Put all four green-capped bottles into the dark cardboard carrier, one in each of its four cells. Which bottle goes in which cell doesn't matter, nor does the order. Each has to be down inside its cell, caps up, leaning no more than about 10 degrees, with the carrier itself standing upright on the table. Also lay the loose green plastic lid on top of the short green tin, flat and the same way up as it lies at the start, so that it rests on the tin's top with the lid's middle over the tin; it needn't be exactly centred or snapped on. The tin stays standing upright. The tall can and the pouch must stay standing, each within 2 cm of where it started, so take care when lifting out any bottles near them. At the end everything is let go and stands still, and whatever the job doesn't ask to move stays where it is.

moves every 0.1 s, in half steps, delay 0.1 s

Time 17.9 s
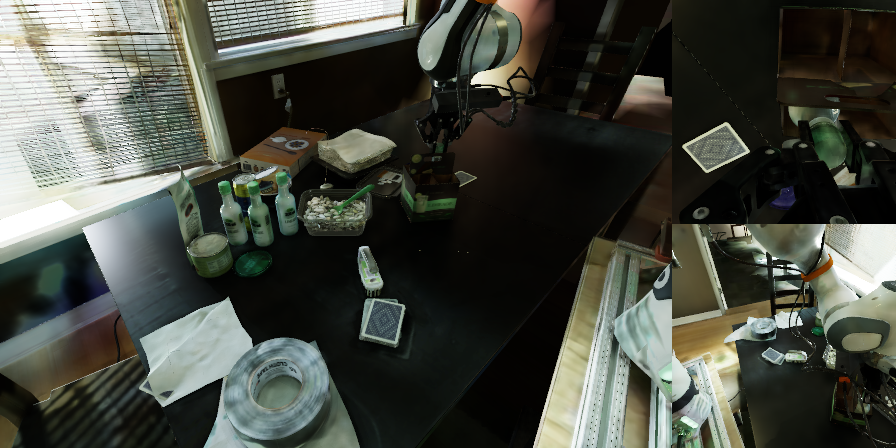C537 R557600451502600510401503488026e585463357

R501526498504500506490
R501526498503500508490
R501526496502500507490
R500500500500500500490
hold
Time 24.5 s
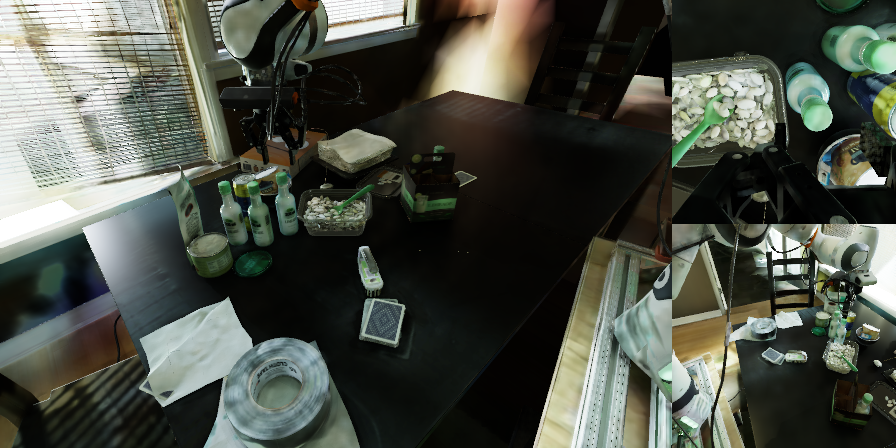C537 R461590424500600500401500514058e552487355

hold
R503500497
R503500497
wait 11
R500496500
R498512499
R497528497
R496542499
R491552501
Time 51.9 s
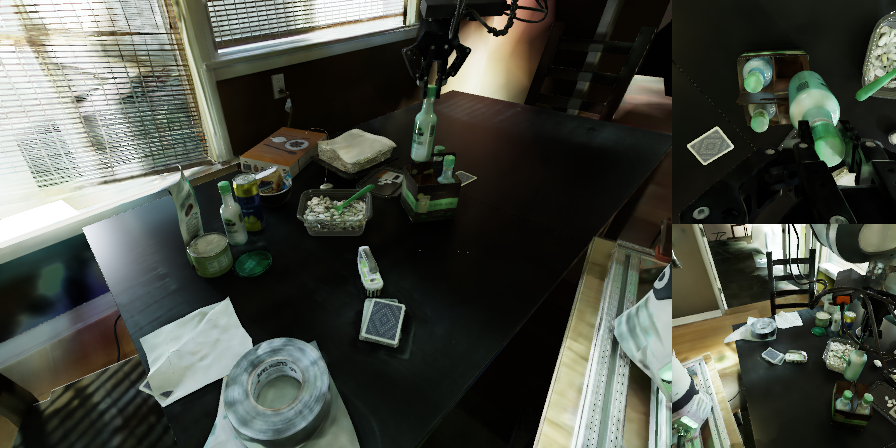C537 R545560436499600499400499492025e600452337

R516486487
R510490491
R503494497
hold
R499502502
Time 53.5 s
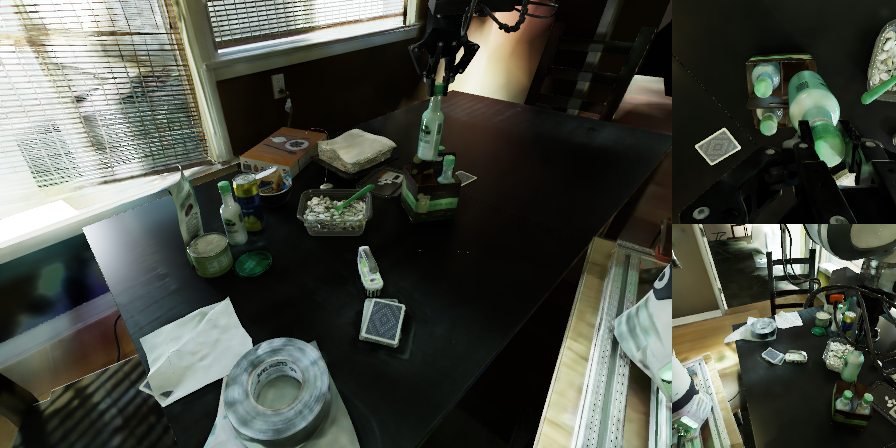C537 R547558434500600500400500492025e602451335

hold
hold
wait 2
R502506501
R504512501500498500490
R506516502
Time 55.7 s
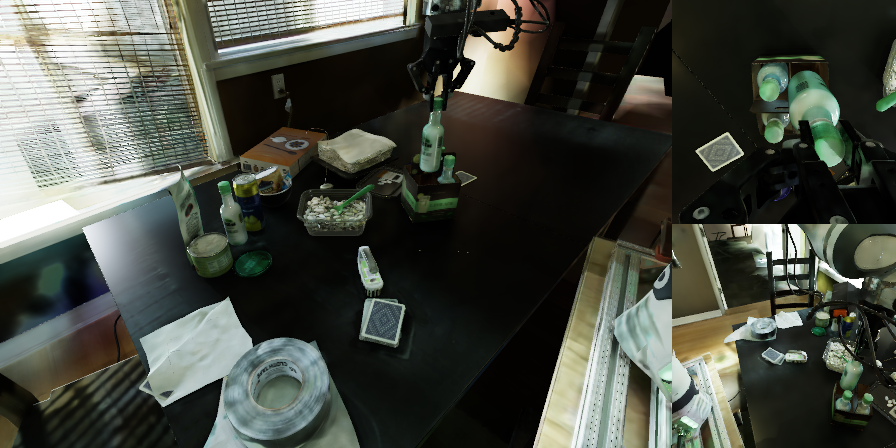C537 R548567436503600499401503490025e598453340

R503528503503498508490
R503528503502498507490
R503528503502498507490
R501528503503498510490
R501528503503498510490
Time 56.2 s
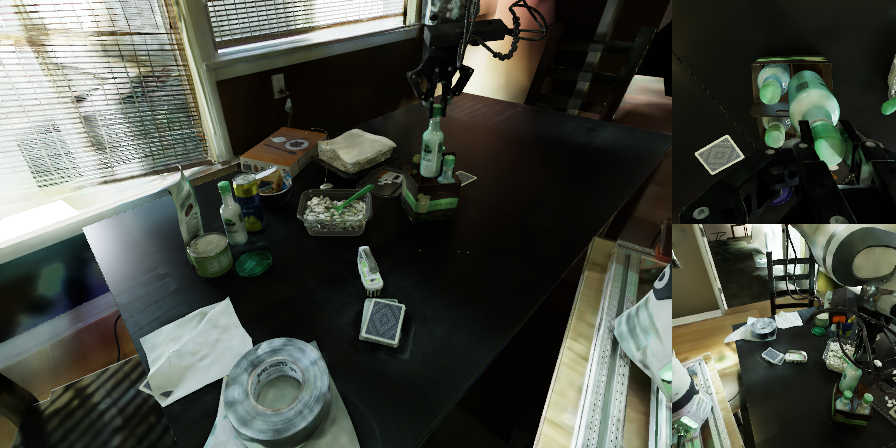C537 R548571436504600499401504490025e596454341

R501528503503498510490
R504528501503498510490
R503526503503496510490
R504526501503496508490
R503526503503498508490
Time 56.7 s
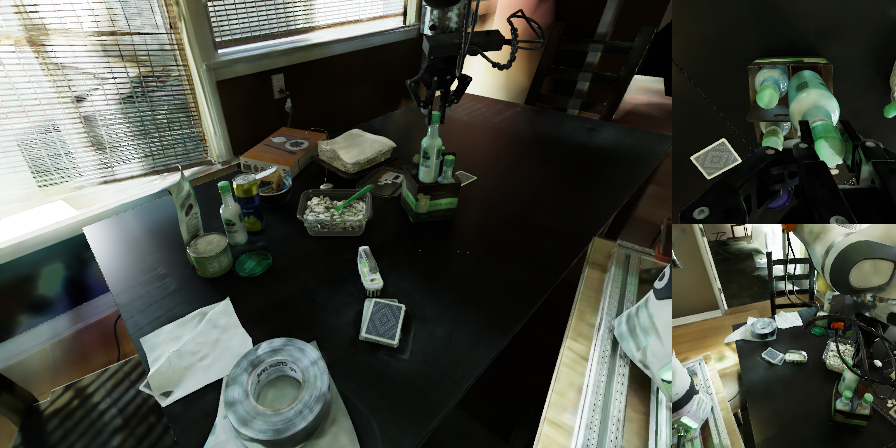C537 R548575436504600499401503490025e595454342

R503524503503498508490
R501524503503498508490
R499524502503498510490
R497524501503498510490
R496526500503498510490
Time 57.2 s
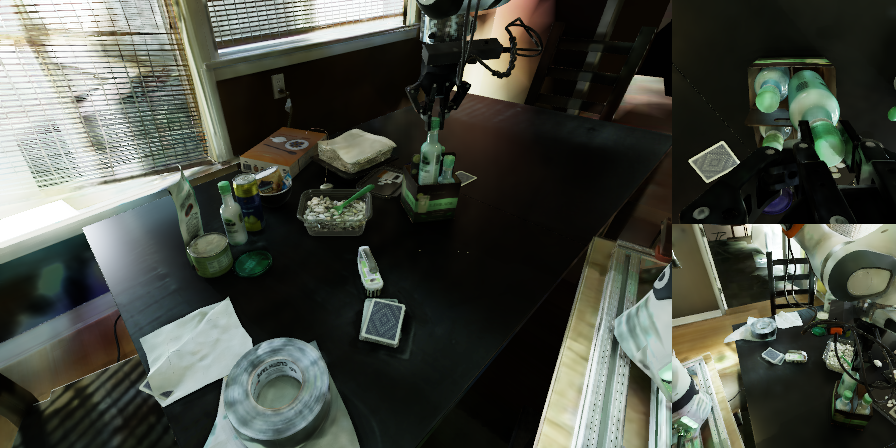C537 R548578436504600499401503490025e594455344

R496526500503498508490
R496526500503498508490
R496526499503496508490
R494526498503498508490
R494526498503498508490
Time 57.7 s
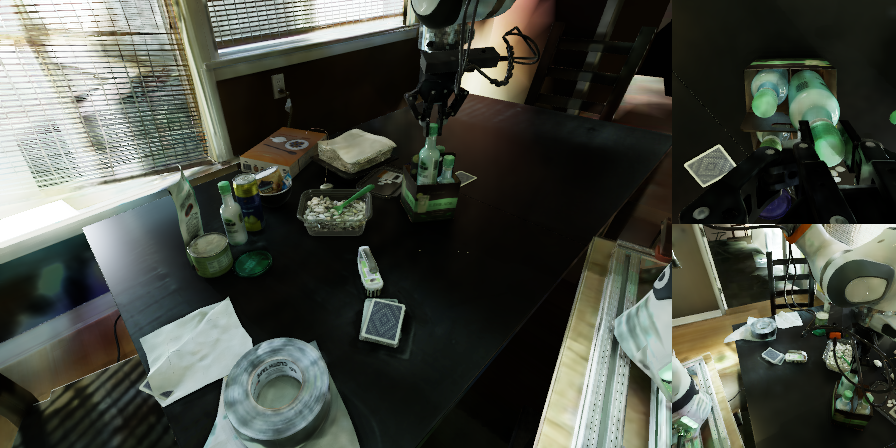C537 R548581436504600499401503490025e592456345

R493526497503498508490
R493526497501498509490
R493526497501498509490
R494526498503498508490
R494524500503498508490
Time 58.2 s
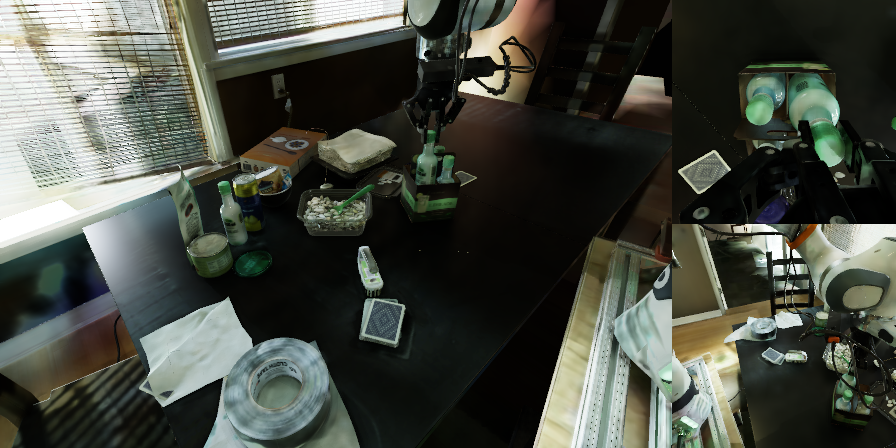C537 R547585436503600498401503490025e590457347

R494524500503498508490
R494524498503498508490
R496524499503498508490
R499524497503498508490
R501524498503498508490
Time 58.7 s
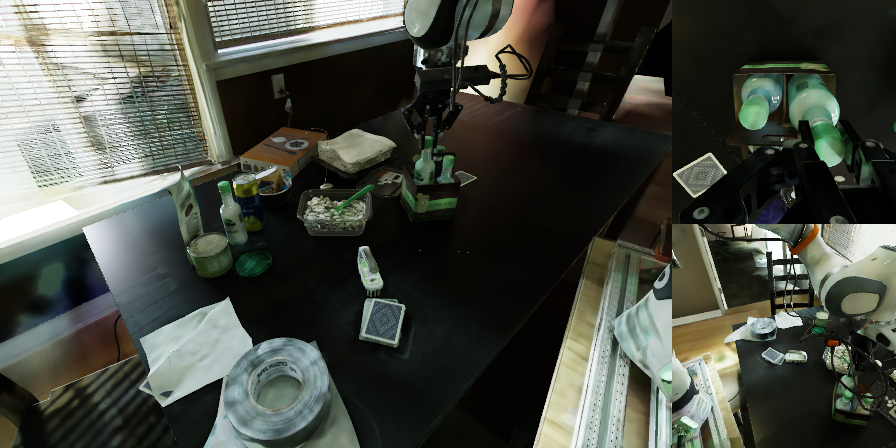C537 R546589436504600499401503490025e588458348

R501524498503498508490
R501526498502498507490
R501526498502496507490
R501526498503496508490
R500524500503498508490
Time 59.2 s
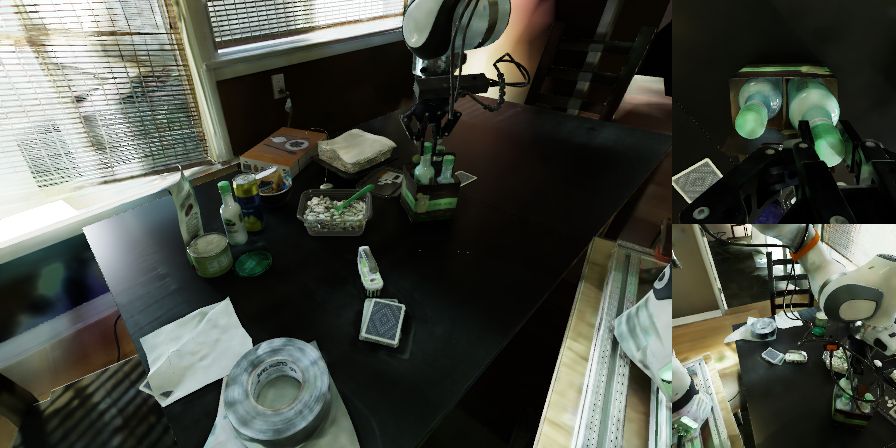C537 R546593436504600498401504490025e587459350

R500524500503498508490
R503524499503498508490
R503524499503498508490
R504518500503498508490
R504518500503498508490
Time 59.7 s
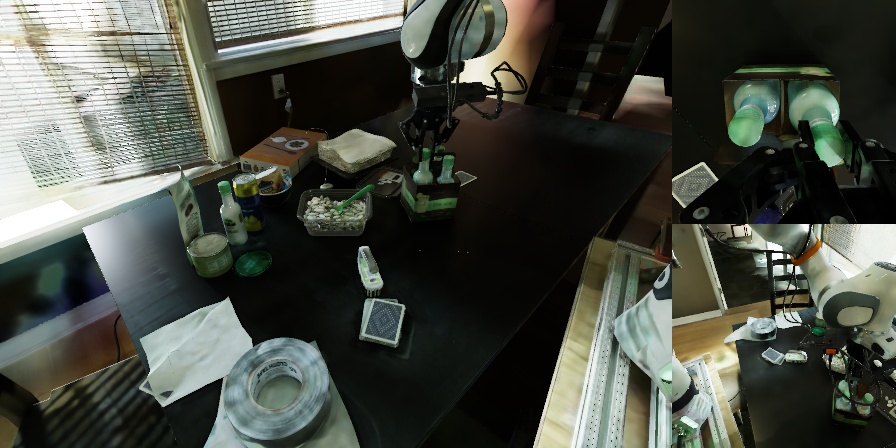C537 R546596436504600499401504490025e585460351

R504520500503498508490
R504522500503498510490
R505524498503498508490
R505524498502498507490
R504524500502498507490
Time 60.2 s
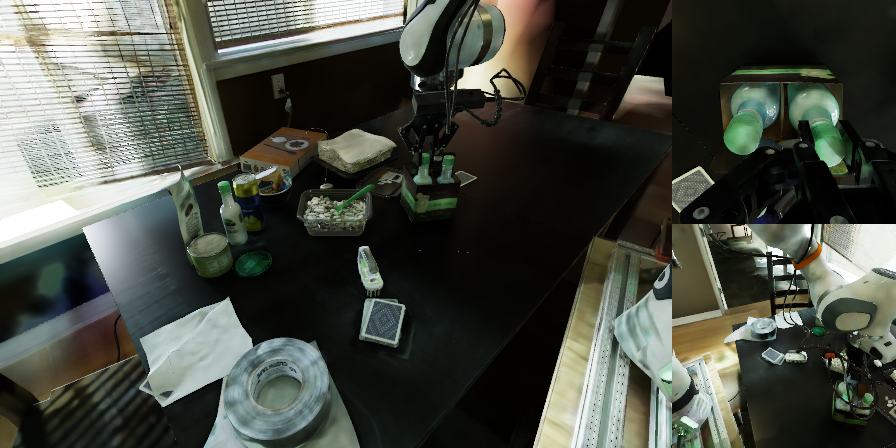C537 R546599436503600498401503490025e584461352

R504524500503498508490
R504524501503498508490
R504526501503498508490
R500500500500500500490
hold
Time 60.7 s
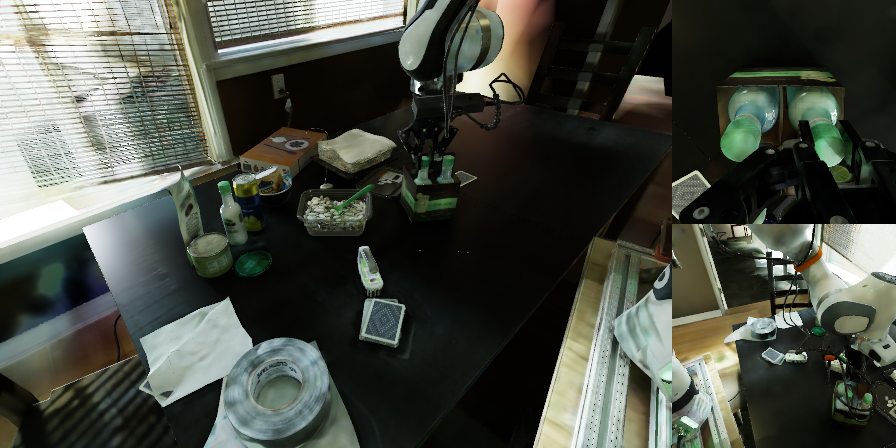C537 R545601436503600498401503490025e583462353

hold
hold
hold
hold
R500500500500500500519
R500500500500500500519
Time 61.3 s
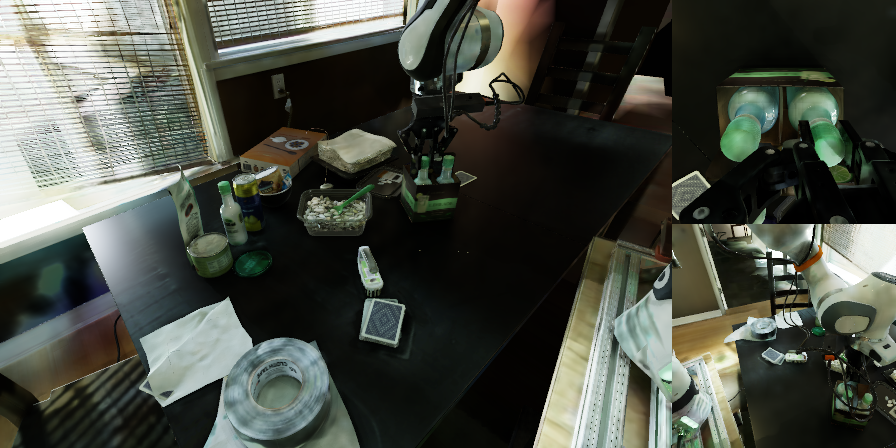C537 R545601436503600498401503490025e583462353

R500500500500500500519
R503502499500500500511
R507502498
R509504499
R509504499
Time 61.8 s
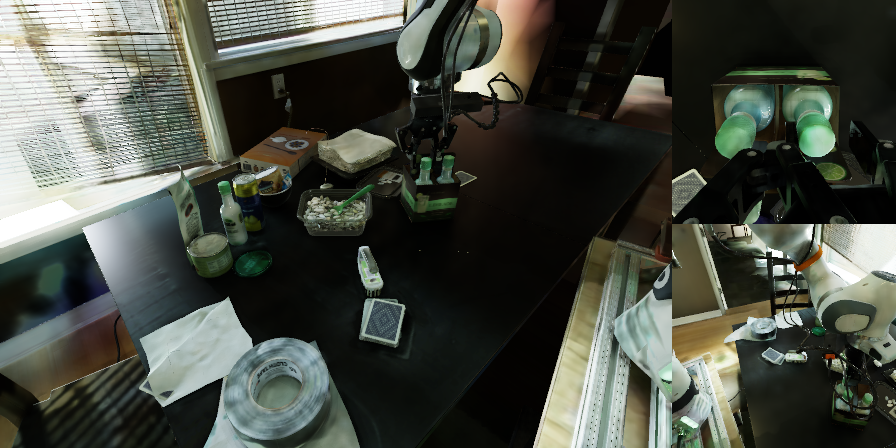C537 R545600436503600498401503489044e583462353

R505504498
R503502497
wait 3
R501478498
R501454498
R499422497
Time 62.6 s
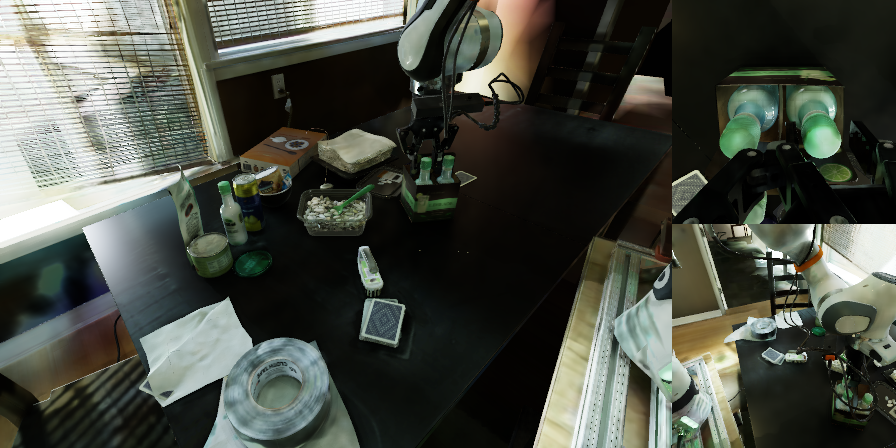C537 R545600436503600498401503490044e584461352

R495392496
R462396492503484503500
R431410484504468506500
R392444474503448508500
R365472471503434508500
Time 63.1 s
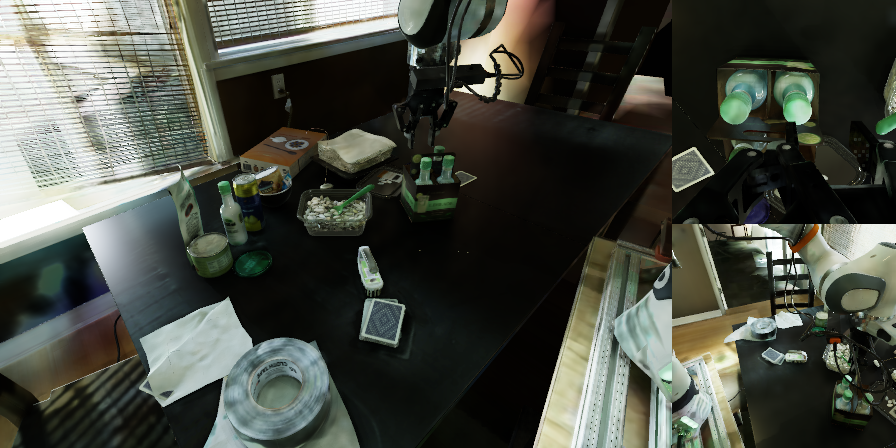C537 R538585435501600500402501479044e587458347

R352488472503426508500
R346498476505424510500
R344502481504422512506
R340506486504422512506
R337506489503424514507
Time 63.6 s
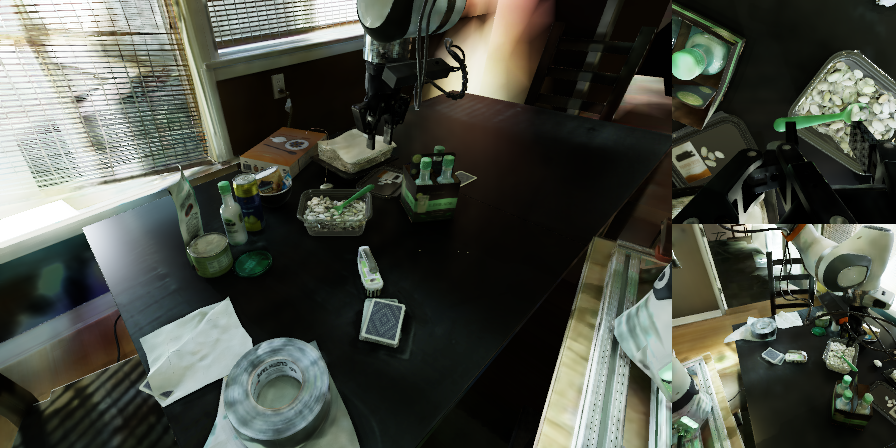C537 R514583428496600501420498441046e582459347

R331506491505424515500
R330506489504424517500
R328506488502422516500
R328506488502422516500
R328506488502424516500
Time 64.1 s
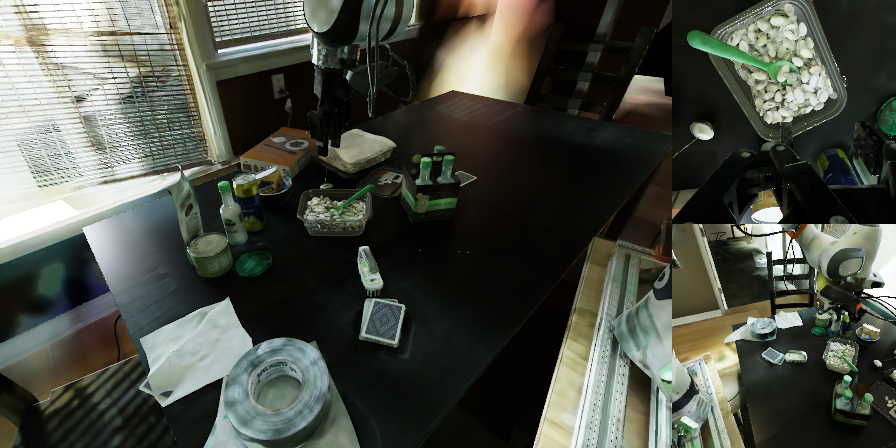C537 R483583422488599501461496408051e572467351

R331506487501424513505
R331504487501424513505
R338504490501426513505
R344506492501430513500
R357512497502434512500
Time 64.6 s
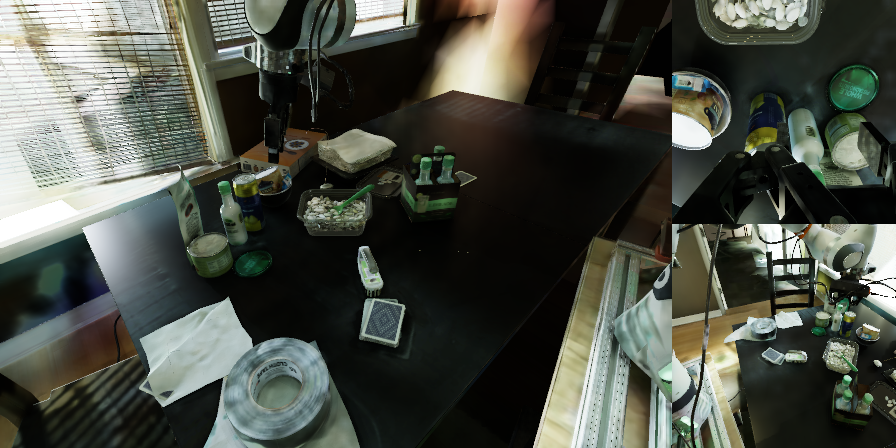C537 R455583416482598495506496400056e561479357

R367518499503438510500
R377526501503446510500
R383532501503450510500
R403532505503460510500
R419530509503468508500
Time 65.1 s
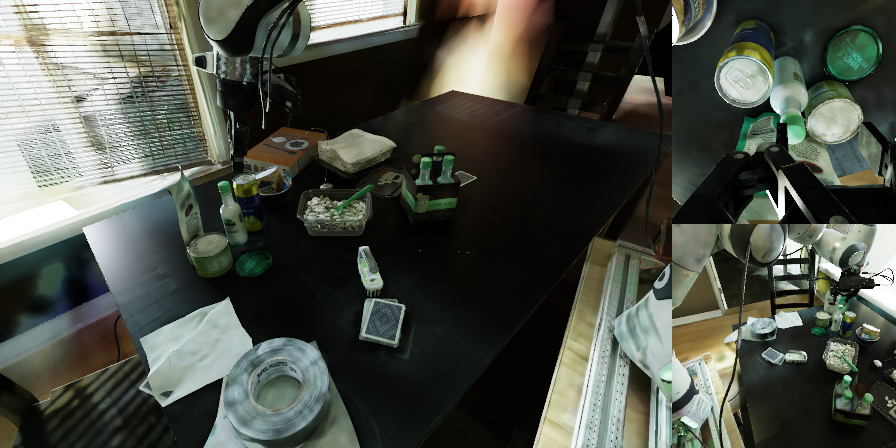C537 R437586413480598490536498407056e552493361

R444520512502478507500
R463510513500486504500
R476502512500492504500
R483496510500494504500
R486496507501494503500
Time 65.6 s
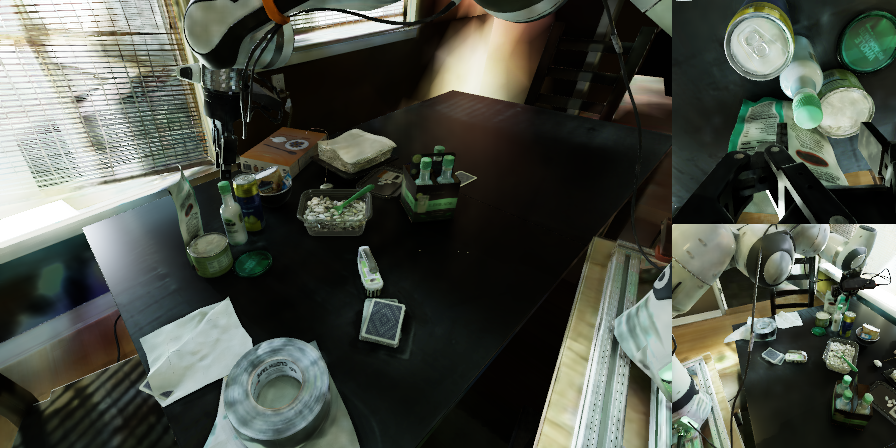C537 R430590414479597489545499410056e547504363

R490496505
R492498503
R494502504
R497502501
hold
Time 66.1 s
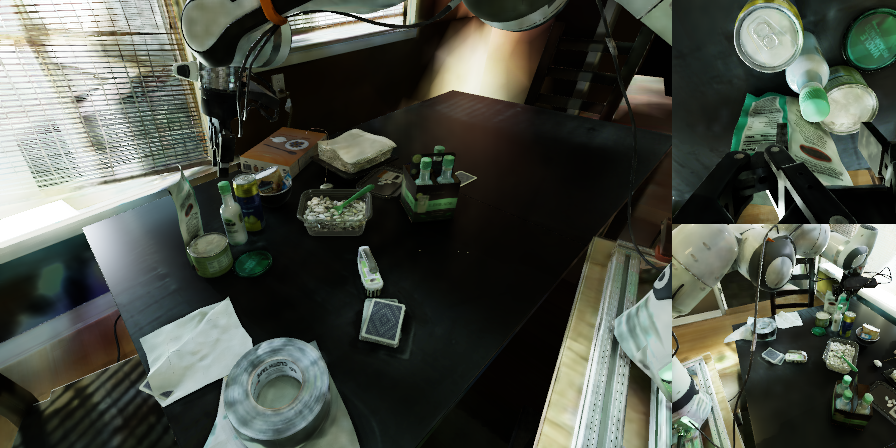C537 R429590414479597489547500412056e546506363

hold
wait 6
R499516502
R497532503
R495544502
R492554503
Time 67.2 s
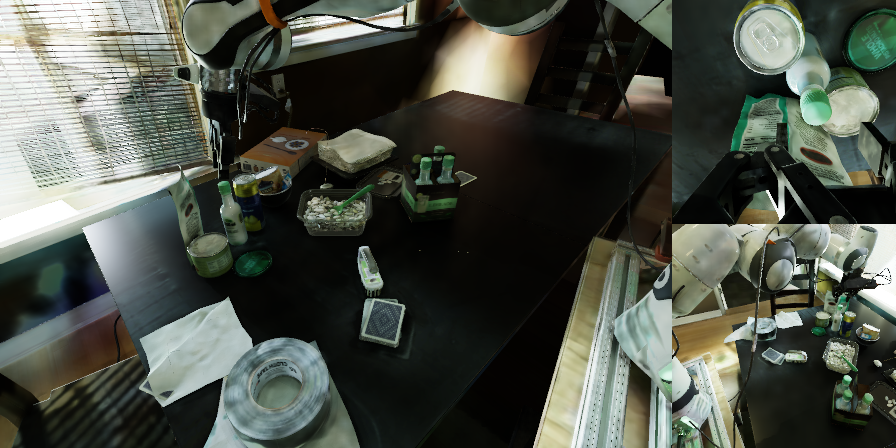C537 R429592414480597488547499412056e546508363

R489554506
R486550507
R482542508502502505500
R481538510504502506500
R481526510504502506460
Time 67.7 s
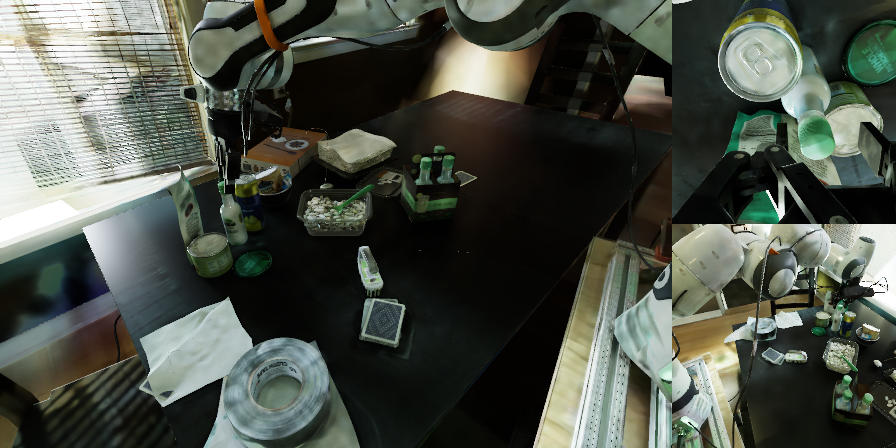C537 R430601414481597487547497412056e545512364

R482516508504500506460
R482508508504500506460
R483504506504500506460
R483504506504502506467
R483504506504502506474
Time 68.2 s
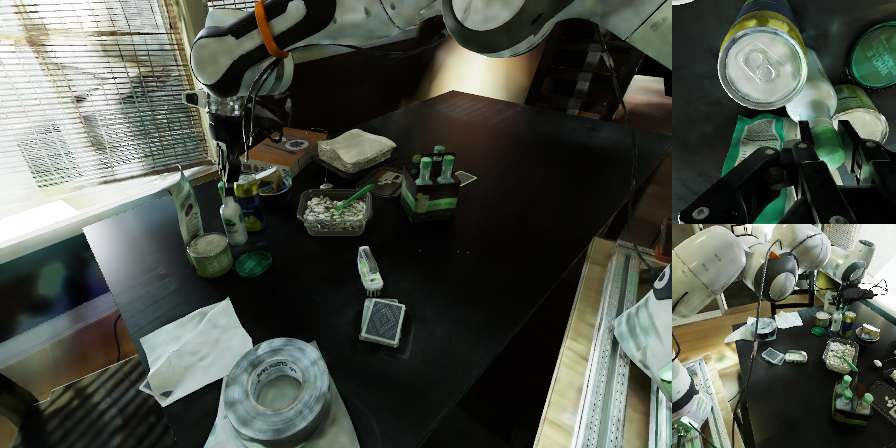C537 R430602414481597487547498412025e545513364

R485504505504502506475
R488504502503500503475
R494504500
R496504499
R498504499
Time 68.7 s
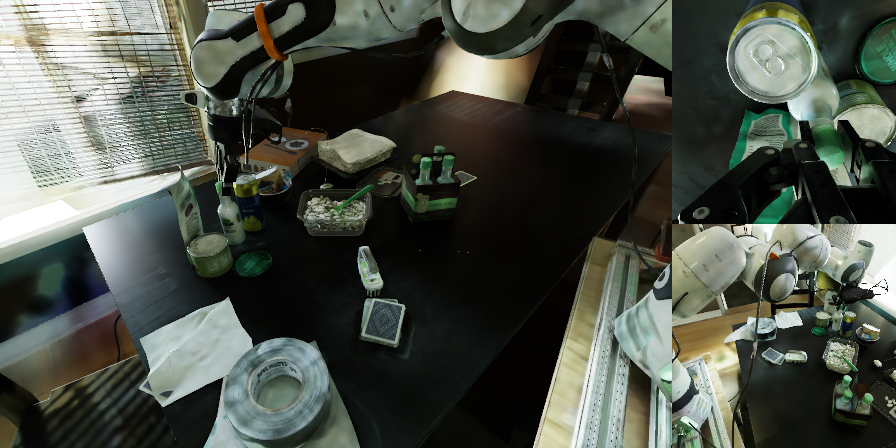C537 R428602415478597488547500412025e545514364

R498504499
hold
hold
R502504501
R502504501
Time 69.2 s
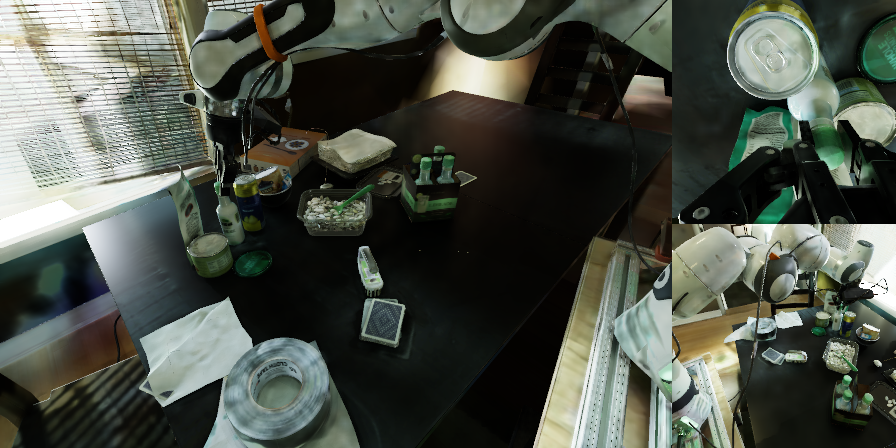C537 R427602415478597489547500412025e544514364

R504504501
R504504501
R504504501
R504504501
R504484501
R504462500
R504432500
R504402500
R506378500
R512362496
R517358494498502495490
R518360492496502494490
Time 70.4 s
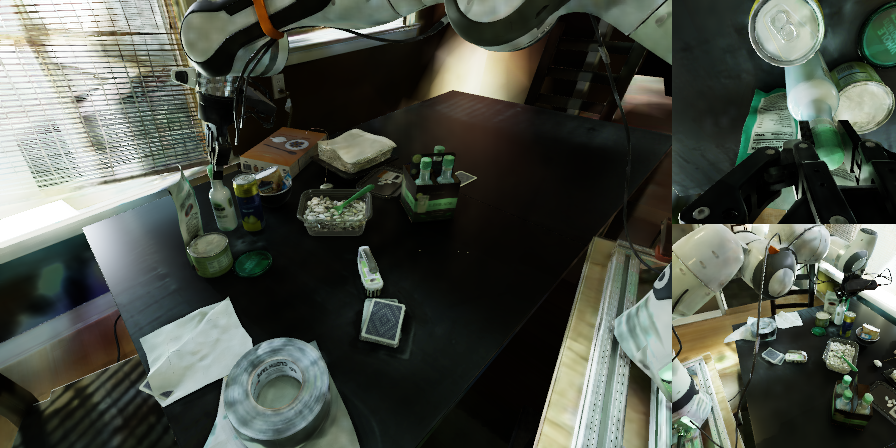C537 R425588416476597490548503412025e545510363

R521364491496504494490
R519368490496504494490
R524370492496504494490
R528370494496504494490
R539372498495506496490
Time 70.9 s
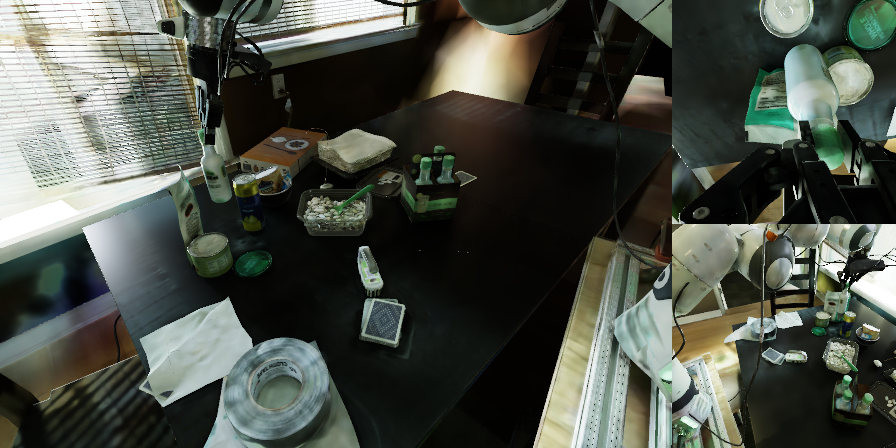C537 R427568416477597489549502413025e546505362

R549374502497506497490e531430497
R566382507495516496490
R582390509495526496490
R602406508494540493490
R616418507491554494490
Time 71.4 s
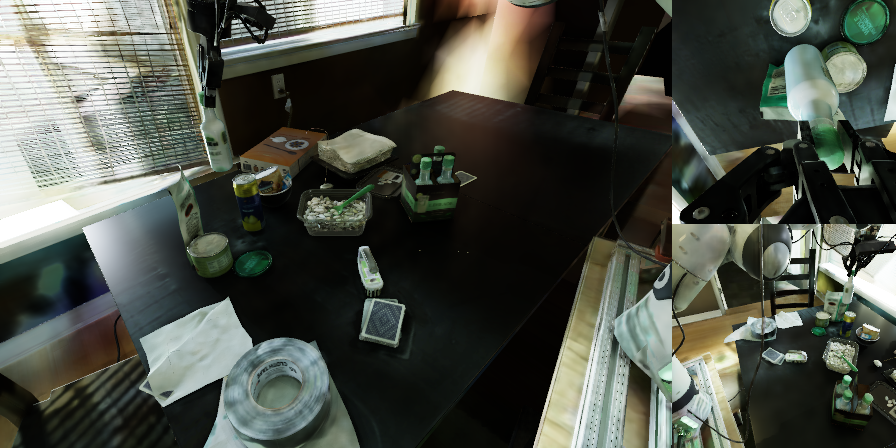C537 R432552421476597493541504409025e551495361

R629434506493562495490
R640446504493566497490
R656462503493566497490
R666470503492568499490
R678478506492570499490
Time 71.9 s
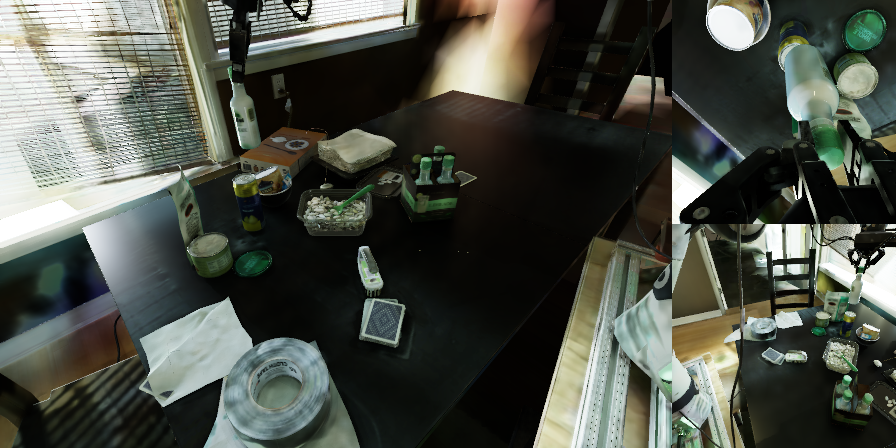C537 R450545429476597502506503400025e564477357

R685480506493574502490
R690480504495576502490
R692480503494578504490
R692480503494580504490
R690482504494580504490
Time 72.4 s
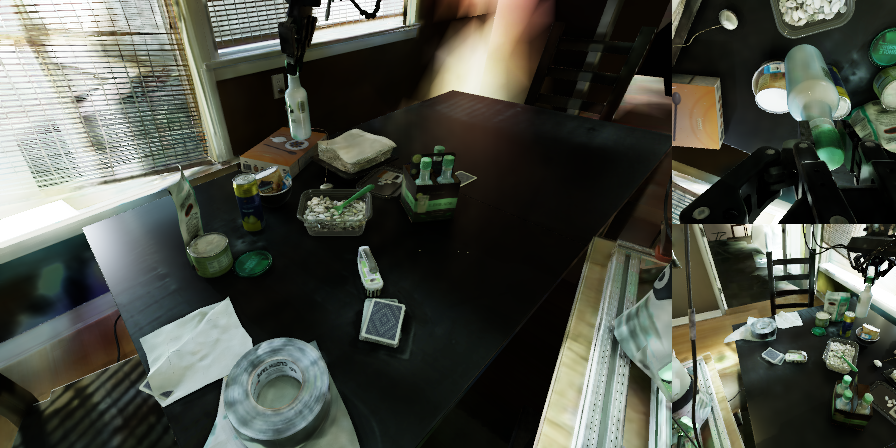C537 R478544438479597511462502408025e578463350

R689482506497580503490
R686484507499580504490
R683486510499580502490
R679488508499580502490
R673500508501578503490
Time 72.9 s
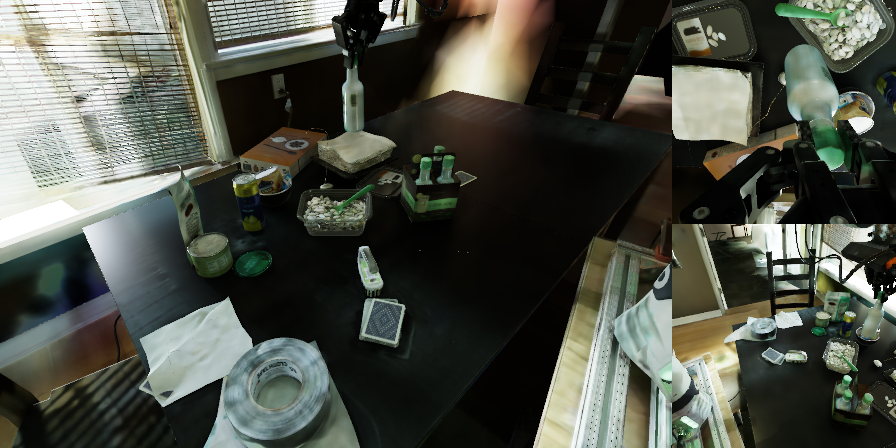C537 R509544446486597519423501436025e590455343

R666512510501578503490
R654532507500570504490
R644546505500564504490
R623550499500554504490
R603548495501546503490
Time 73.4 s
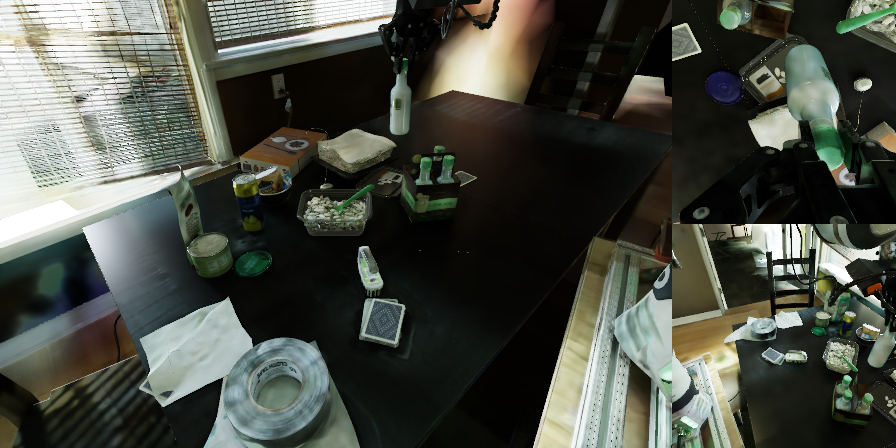C537 R533551453494597523405501469025e597453340

R577534490501536503490
R557522486501528503490
R536508484501520503490
R526498484501514503490
R519492484501510503490
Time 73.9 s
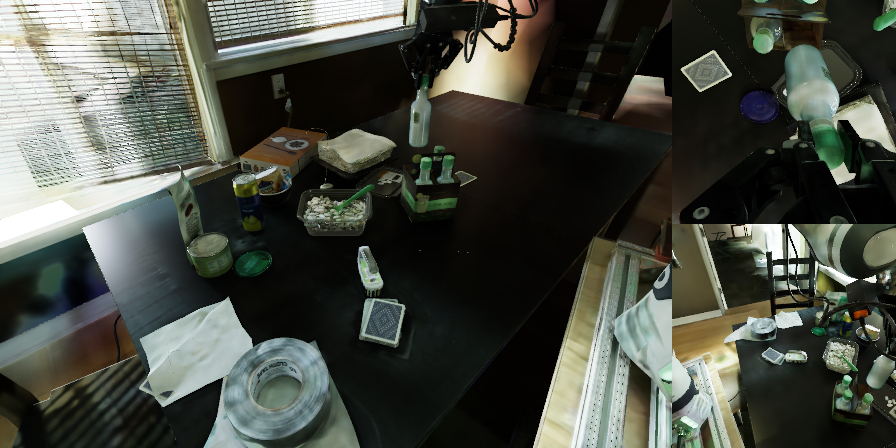C537 R544559454498597524401501486025e598453341

R517488485501508503490
R517488485501508503490
R517488485499508502490
R517488485
R513488484
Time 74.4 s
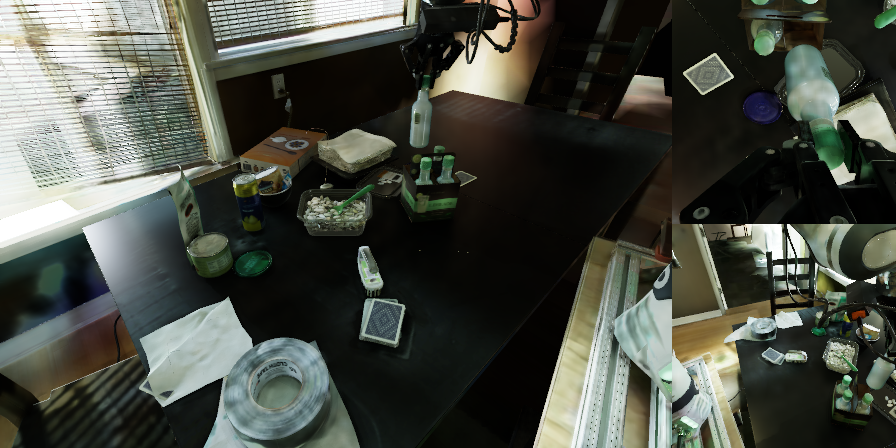C537 R545559454498597524401500489025e599453340

R508490486
R503494488
R498498493
hold
hold
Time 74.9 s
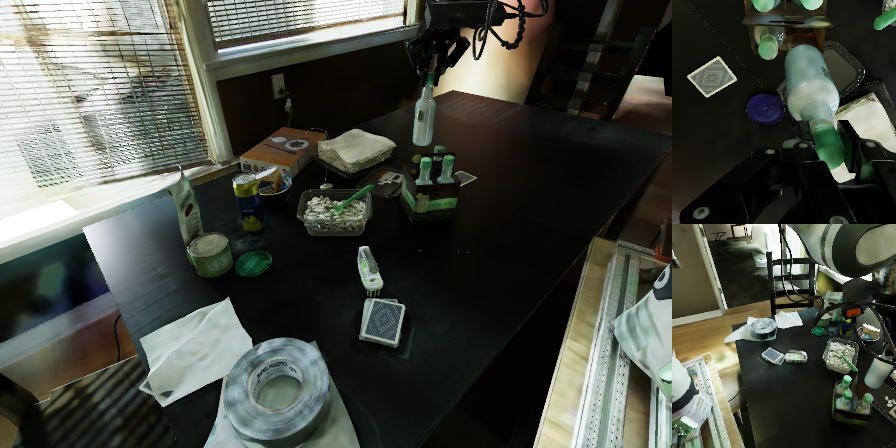C537 R546557452497597525401500490025e600452338

R501504503
R501504503
R501502503
R499502504
R499502504
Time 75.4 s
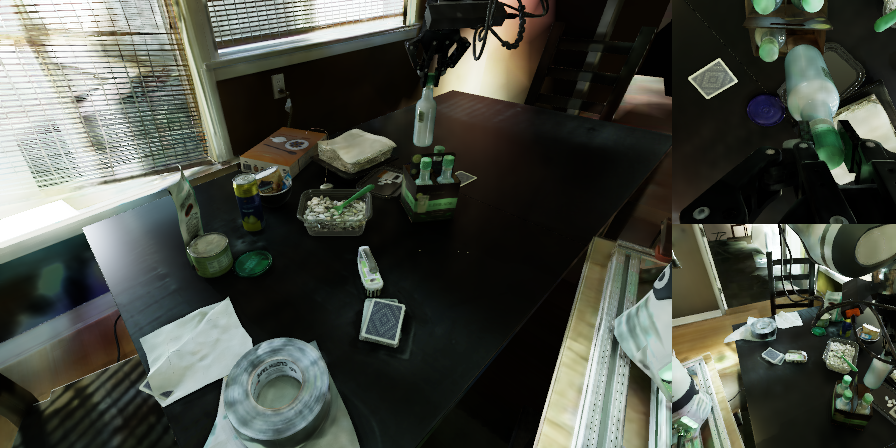C537 R546557452497597524401500490025e600452338

R498500506
R498500506
R498500506
R498500506
R498500506
R498500506
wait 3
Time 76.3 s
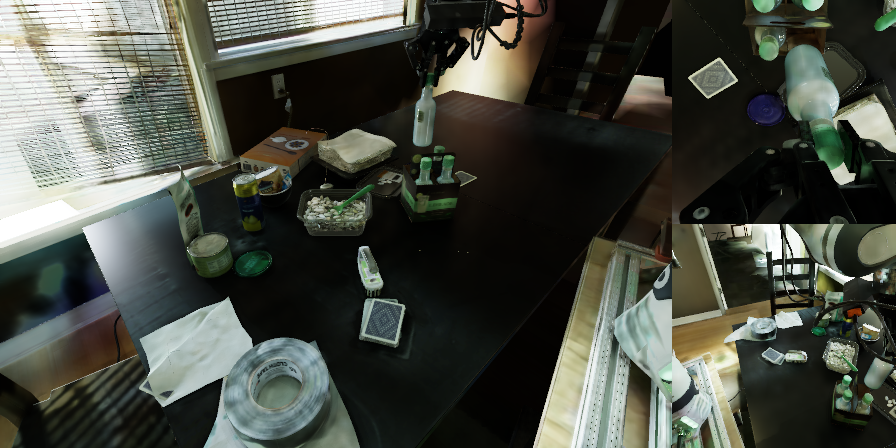C537 R546558452498597524400500490025e600452339

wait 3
R500506496
R498512495
R497516492
R495520491
R495522491
R495520491504502501490
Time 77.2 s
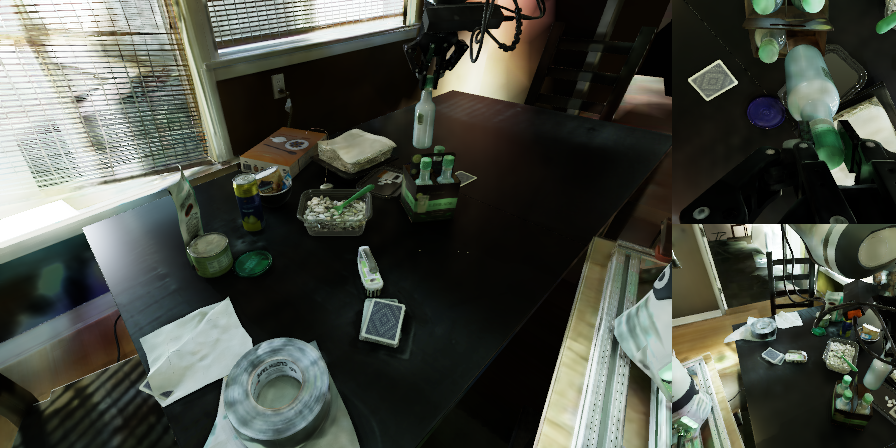C537 R546559452498597523401501490025e599453339

R495520490
R495520490
R496522488
R496522488
R497524486
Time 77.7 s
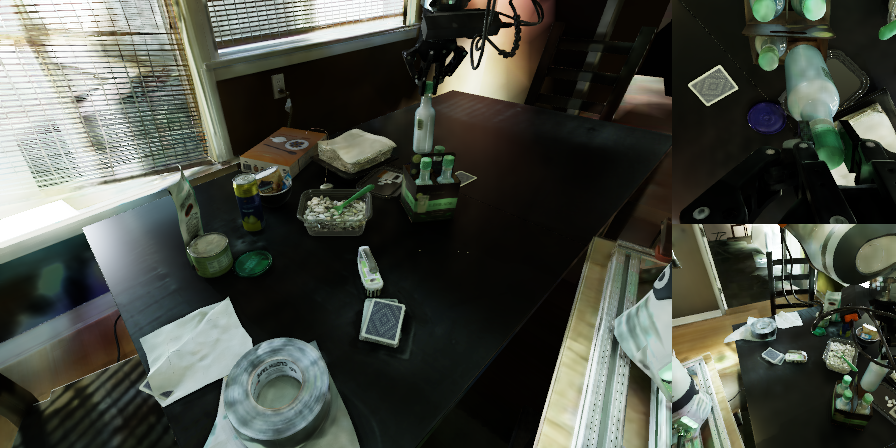C537 R546562451499597523401502490025e599453340

R497524486
R497524486
R496520488
R495520490
R494522493
